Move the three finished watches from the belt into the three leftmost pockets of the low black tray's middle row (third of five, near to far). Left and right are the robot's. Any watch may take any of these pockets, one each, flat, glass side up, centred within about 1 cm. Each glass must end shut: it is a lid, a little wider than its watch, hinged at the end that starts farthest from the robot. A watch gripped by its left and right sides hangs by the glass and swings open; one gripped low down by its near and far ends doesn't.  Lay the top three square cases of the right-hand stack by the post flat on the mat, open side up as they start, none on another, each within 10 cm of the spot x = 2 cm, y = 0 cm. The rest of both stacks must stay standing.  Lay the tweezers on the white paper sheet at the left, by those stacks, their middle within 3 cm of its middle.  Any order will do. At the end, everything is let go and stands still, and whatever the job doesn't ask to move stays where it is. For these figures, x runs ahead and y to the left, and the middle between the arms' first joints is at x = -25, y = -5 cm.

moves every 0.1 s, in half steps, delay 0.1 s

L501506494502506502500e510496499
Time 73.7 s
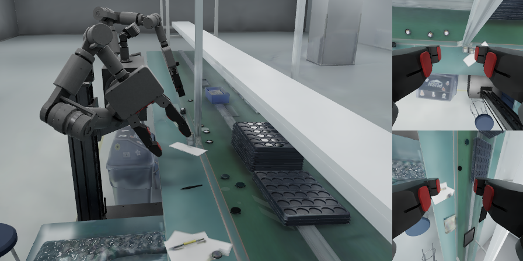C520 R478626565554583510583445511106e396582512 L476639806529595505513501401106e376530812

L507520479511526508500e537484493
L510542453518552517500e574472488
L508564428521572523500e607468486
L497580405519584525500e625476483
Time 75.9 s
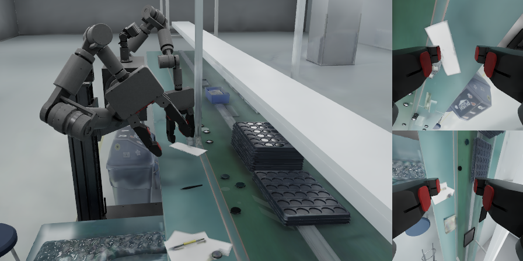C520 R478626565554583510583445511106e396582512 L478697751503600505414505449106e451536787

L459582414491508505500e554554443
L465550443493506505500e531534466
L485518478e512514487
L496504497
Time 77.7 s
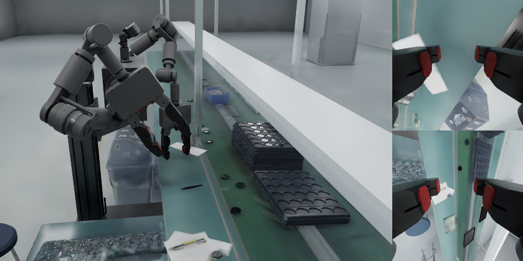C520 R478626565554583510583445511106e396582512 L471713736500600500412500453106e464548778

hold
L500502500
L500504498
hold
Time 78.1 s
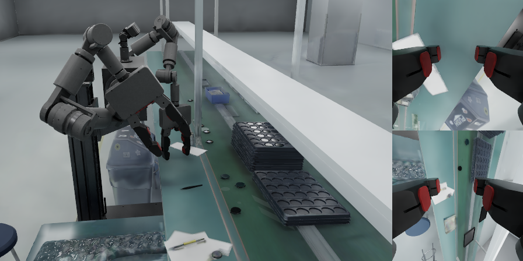C520 R478626565554583510583445511106e396582512 L471714736500600500412500453106e465550779

L500504500
L500504500
hold
hold
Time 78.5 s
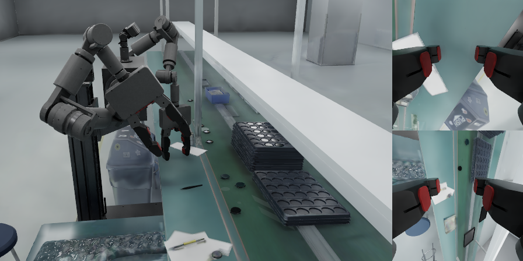C520 R478626565554583510583445511106e396582512 L471714736500600500412500453106e466550779

hold
L500498500
L500496500
hold
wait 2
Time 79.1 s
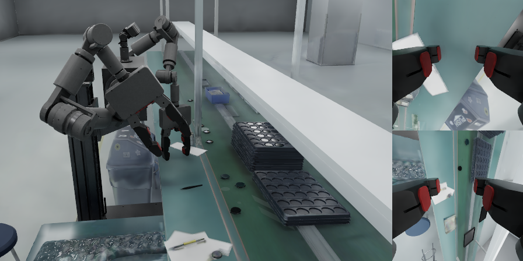C520 R478626565554583510583445511106e396582512 L472714736500600500412500453106e466550780

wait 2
L507496505e499500506
L525488522502504498500e499498522
L547476543505508495500e496496544
L560466563505510495500e494496562
L566460580506510497500e488498575
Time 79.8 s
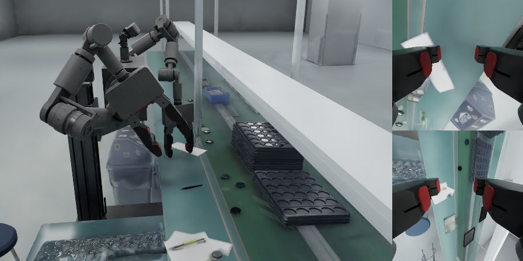C520 R478626565554583510583445511106e396582512 L478711742501600502410502457106e465550786

L562456593508510497500e485500583
L548454604508512499500e478502586
L536456606508512503500e474504583
L521462598505510505500e474508575
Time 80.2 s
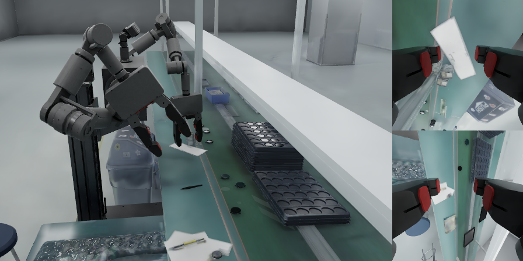C520 R478626565554583510583445511106e396582512 L490702763503600508406505466106e461550803

L507468584505510507500e475510565
L501476565503508506500e479510548
L499488538e486504528
L498496514e494502511
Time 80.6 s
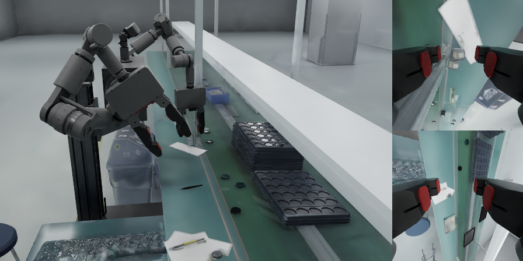C520 R478626565554583510583445511106e396582512 L492695779500599511404503473106e457551815

hold
hold
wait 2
L500508500
L500516502
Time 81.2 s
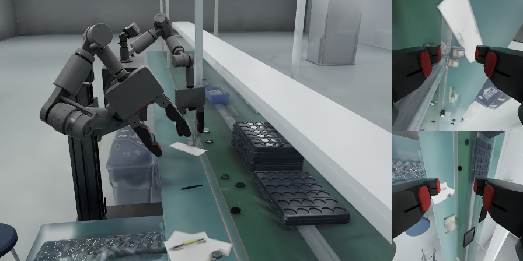C520 R478626565554583510583445511106e396582512 L491695780499599510404502472106e456552816

L500518502500502500500
L497518504
L500516502e504494486
L500516502500502500500e504490482
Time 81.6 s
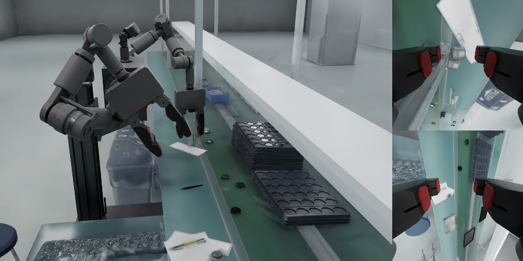C520 R478626565554583510583445511106e396582512 L491699780499599510404502473106e457553816

L498518502
L500518502
L500516502
L498512502
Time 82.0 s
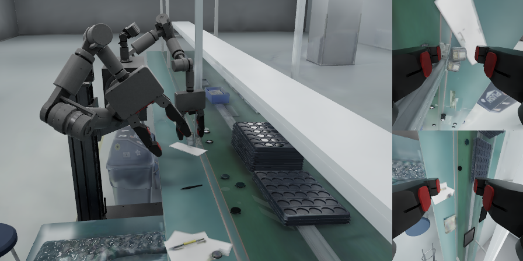C520 R478626565554583510583445511106e396582512 L491702781500599510403503474106e458552814

L500506500500502500460e500490484
L500502500500502500460e498484482
L500500500500500500460
L500500500500500500460
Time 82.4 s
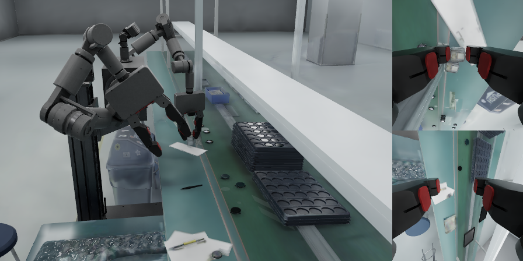C520 R478626565554583510583445511106e396582512 L491704781499599510403502475052e458551813

L500500500500500500464
L500500500500500500484
L500498500e498488488
L500496500e496486485
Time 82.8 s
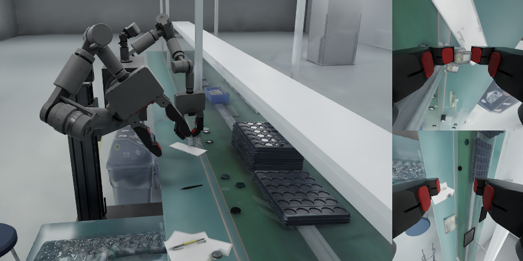C520 R478626565554583510583445511106e396582512 L491704781499599510403502475014e458551812

L500486498
L500476498
L502464486
L504454474
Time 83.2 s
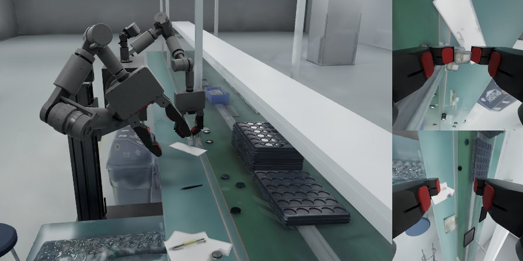C520 R478626565554583510583445511106e396582512 L491700780499599511403502475014e457548811

L502472484
L501494496
hold
hold
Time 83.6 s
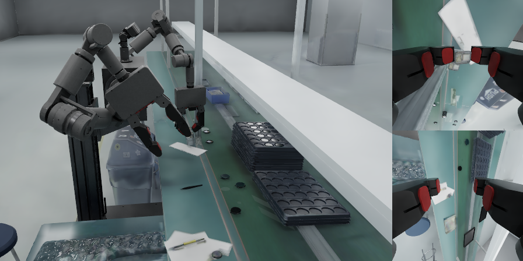C520 R478626565554583510583445511106e396582512 L492695777500599510403503475014e455546809

hold
L503500496e503498492
L510502485500494498497e508502485
L520508468501490496497e517506478
L527512453499488494497e523510467
L530516440497484492497e526510459
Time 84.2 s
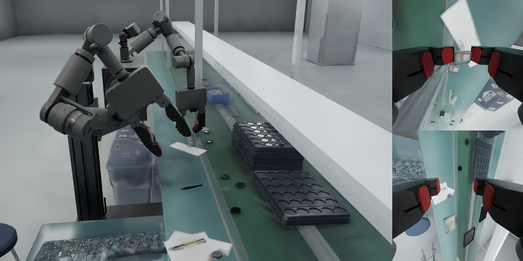C520 R478626565554583510583445511106e396582512 L494696773501599511405504470014e458547805

L533518424495480489497e529514451
L533522410495480489497e532520444
L526526397493478491497e533524438
L518528385489478492497e531526436
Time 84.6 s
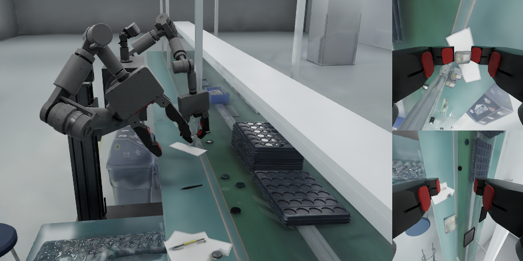C520 R478626565554583510583445511106e396582512 L501700756507599508411510455015e464550795

L509528376487478494497e527528435
L499528373487476494497e525532433
L489528371486478496497e521534432
L483526376486480498497e517532438
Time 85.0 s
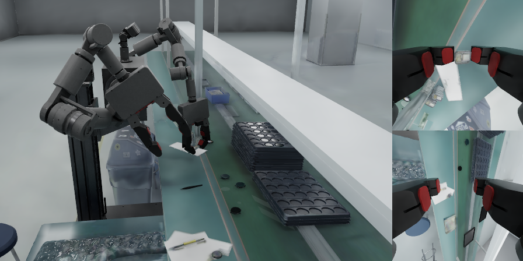C520 R478626565554583510583445511106e396582512 L503706729511599500421509439015e470556782

L475524386486480500497e512530443
L473520399488484502497e507526450
L475514418490486503497e503522460
L478510438492490501497e502516472
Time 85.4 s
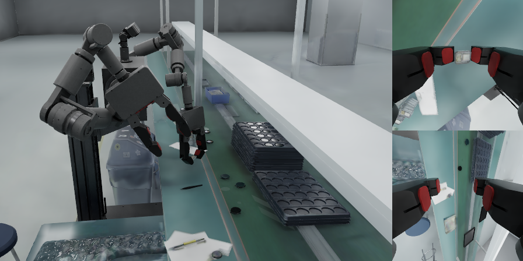C520 R478626565554583510583445511106e396582512 L498711706512599492431502428015e472562771

L487506466496496501497e500510482
L494502487e501504492
hold
hold
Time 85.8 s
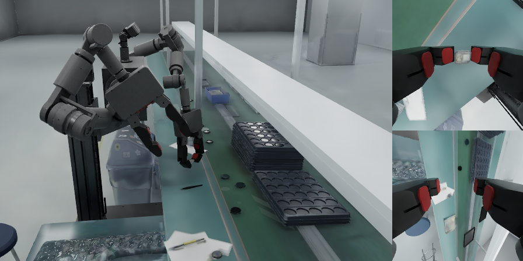C520 R478626565554583510583445511106e396582512 L496711699511599489433500426015e472564767

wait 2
L500506500
L502512500
L500516500
L500514500
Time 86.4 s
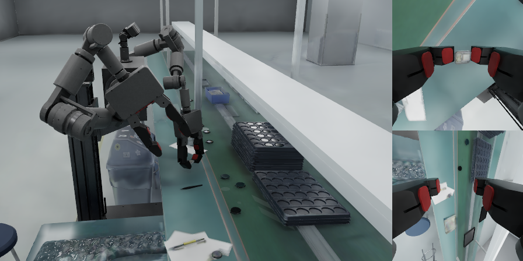C520 R478626565554583510583445511106e396582512 L496713699511599490433500426015e473565767

L500504500500500500540
L500496500500500500540
L500494500500500500540
L500494500500500500540e493488495
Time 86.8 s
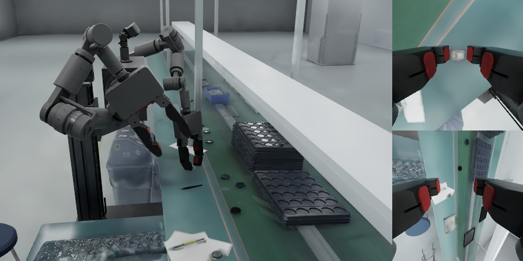C520 R478626565554583510583445511106e396582512 L496714699511599490433500426056e473566766

L500484502500500500540e490482497
L500474502500500500529
L499454520500500500511
L495436538
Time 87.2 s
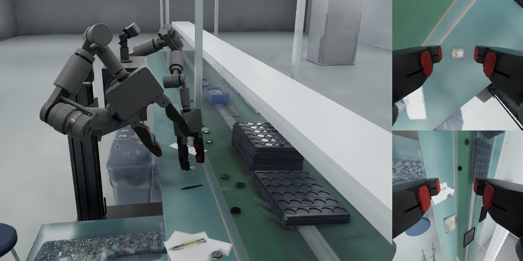C520 R478626565554583510583445511106e396582512 L495710700511599489433499426106e471562768

L498438556
L503446567
L503470539
L502492512
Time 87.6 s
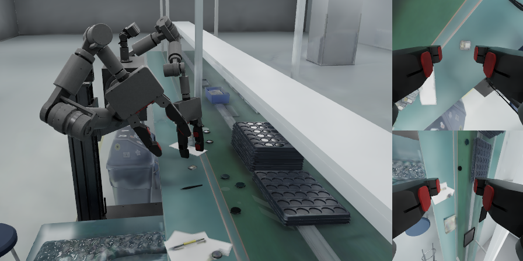C520 R478626565554583510583445511106e396582512 L496698711511599490433500426106e468554779

hold
hold
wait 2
L501500504e498498500
L505500521502504498500e497494506
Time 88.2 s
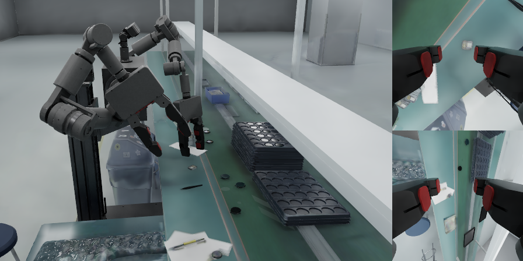C520 R478626565554583510583445511106e396582512 L496697712511599489433500426106e467552781

L510502542506510497500e496494516
L516502561508516497500e495492522
L516502577510520499500e490488529
L514500589512522500500e489488533
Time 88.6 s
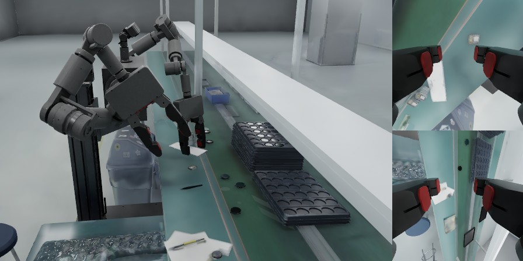C520 R478626565554583510583445511106e396582512 L498698721511599493426504433106e466551784

L511500598514524500500e487486539
L508502606514528500500e484486542
L501502609514528502500e480484544
L495500608513528506500e478486545
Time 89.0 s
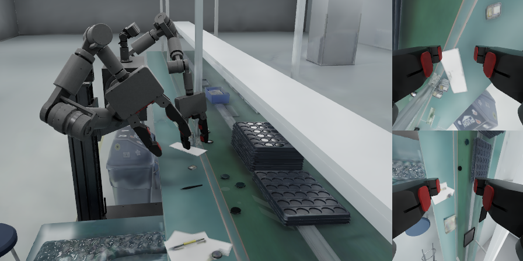C520 R478626565554583510583445511106e396582512 L499698743511599501414510449106e463548793

L488500605511528506500e478488545
L482500599509526505500e476488545
L480500588509524507500e476490539
L475502579507522509500e479492533
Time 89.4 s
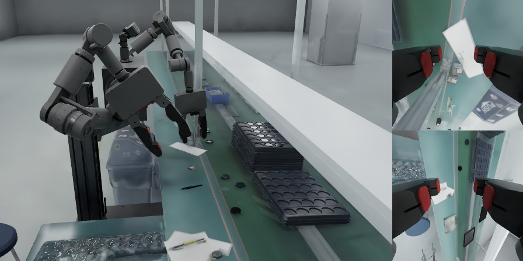C520 R478626565554583510583445511106e396582512 L496699766507599508405509469106e458546802

L475502567505520507500e480492532
L479500552503516506500e482494526
L485500538503512505500e490498517
L491500521502506502500e493498509
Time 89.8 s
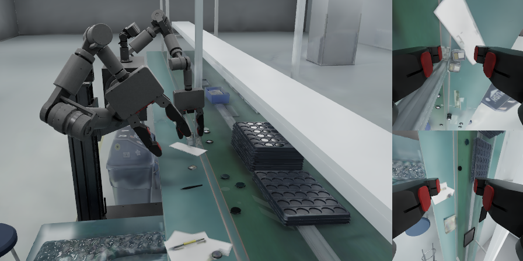C520 R478626565554583510583445511106e396582512 L491699779503599511402505483106e455544808

L497500508e497500504
hold
hold
hold
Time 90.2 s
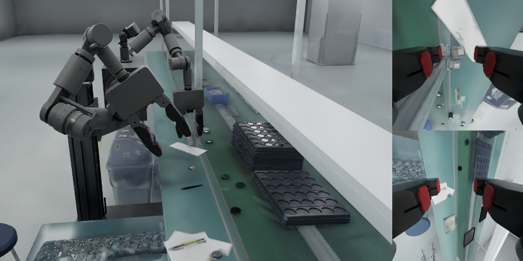C520 R478626565554583510583445511106e396582512 L491699781502599511401504485106e454544809

hold
L500508500
L500516502
L500516502500496500500
L500518502
L500518502
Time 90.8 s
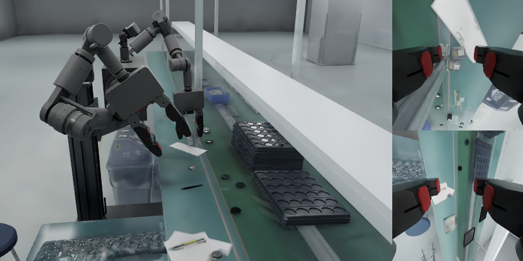C520 R478626565554583510583445511106e396582512 L491701781502599511402504483106e455545809

L500518502500498500500
L500516502
L500512502
L500506500500500500460e502494486
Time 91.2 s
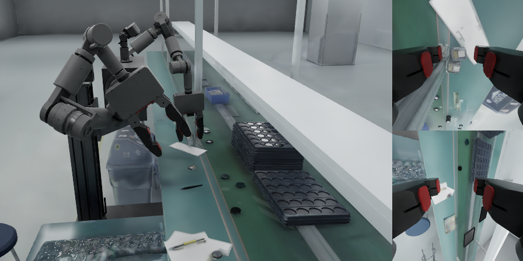C520 R478626565554583510583445511106e396582512 L491705781502599511402504482106e457546808

L500502500500500500460e500492486
L498502500500500500460
L500500500500500500460
L500500500500500500465
